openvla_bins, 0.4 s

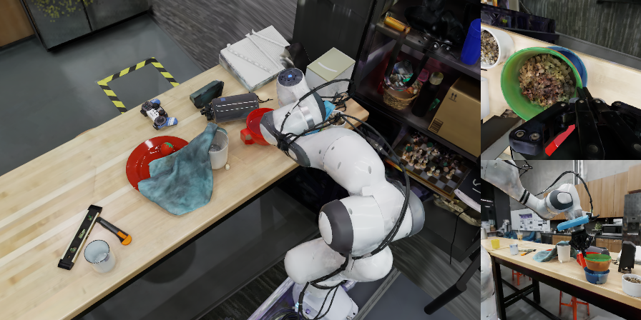R 195 -90 1435, 18 40 90, -60 77 -23, 3. Camera 1246, 0 -57 -82

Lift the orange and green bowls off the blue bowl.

128 128 128 129 128 129 0
